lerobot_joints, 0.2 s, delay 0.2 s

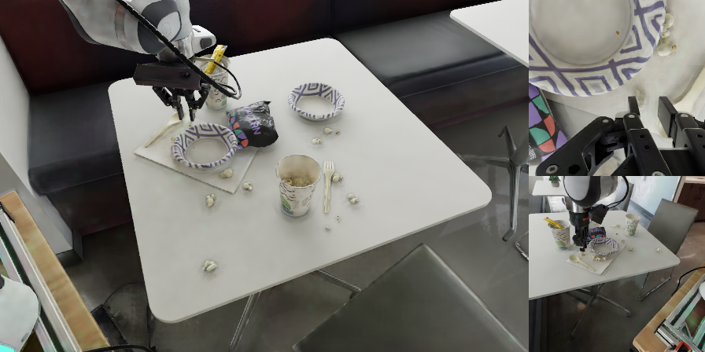R joints 21 29 3 -123 -4 151 -16, 515 226 50, -2 -1 -100, -67 75 0, 25. Camera 185 -433 637, 44 49 -75, 75 -66 0
{"j1.pos": 20.7, "j2.pos": 28.7, "j3.pos": 2.7, "j4.pos": -122.8, "j5.pos": -3.9, "j6.pos": 151.3, "j7.pos": -15.7, "grip.pos": 28}

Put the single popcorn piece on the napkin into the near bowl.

{"j1.pos": 20.3, "j2.pos": 32.9, "j3.pos": 2.8, "j4.pos": -122.4, "j5.pos": -4.4, "j6.pos": 156.5, "j7.pos": -16.6, "grip.pos": 28}
